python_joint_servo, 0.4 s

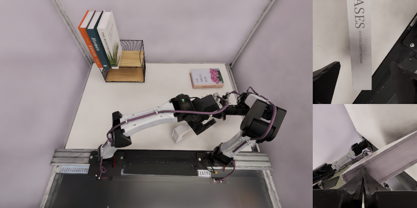R joints -29 100 59 -77 -63 -14, 234 -268 125, 24 88 -42, -38 -31 -87, 0. L joints -75 121 131 -67 -9 -12, 146 -157 210, 29 -44 -85, -86 -51 -3, 84. Camera -122 16 845, 50 2 -87, 2 -100 -1
right.servo_j([-0.503, 1.752, 1.029, -1.339, -1.091, -0.247])
right.gripper.move(0.000)
left.servo_j([-1.309, 2.113, 2.285, -1.170, -0.157, -0.211])
left.gripper.move(0.084)

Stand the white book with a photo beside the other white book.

left.servo_j([-1.269, 2.221, 2.466, -1.318, -0.109, -0.229])
left.gripper.move(0.085)
